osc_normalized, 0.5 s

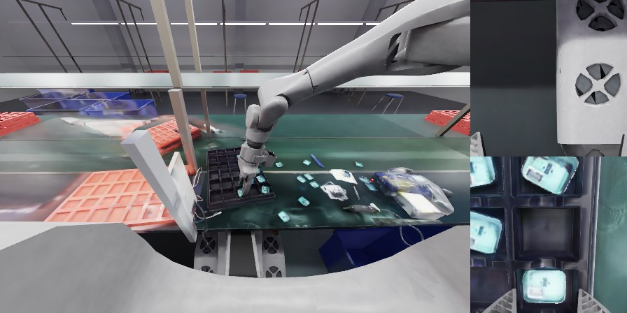R 147 -7 74, -3 15 -99, -98 -18 1, 50. L -176 288 -242, 37 0 -93, 0 -100 0, 118. Base. Camera -229 24 564, 78 0 -63, 0 -100 0

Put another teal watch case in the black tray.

[-0.023, -0.304, 0.189, -0.001, -0.008, -0.233, 0.16, 0.000, 0.000, 0.000, 0.000, 0.000, 0.000, -0.97, 0.000, 0.000, 0.000]
